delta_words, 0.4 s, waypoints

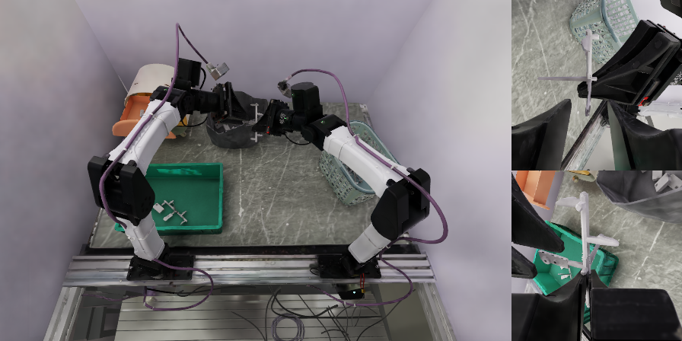R 25 585 508, -73 45 52, 67 65 37, 6. L -17 551 515, 87 40 29, 49 -78 -38, 42. Camera 852, 3 86 51, 100 -4 0

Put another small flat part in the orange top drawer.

R close 6 L right 3 down 7 near 1 tipaway 0 close 1
